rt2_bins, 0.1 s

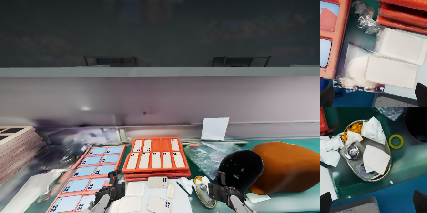R 411 -297 240, 46 -12 -88, -26 -96 0, 89. L 413 336 240, 46 13 -88, 26 -96 -1, 89. Base. Head 0 27. Camera 149 58 961, 90 0 -45, 0 -100 0

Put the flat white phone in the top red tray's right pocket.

0 128 128 128 128 128 128 2 128 128 128 128 128 128 2 132 128 128 128 128
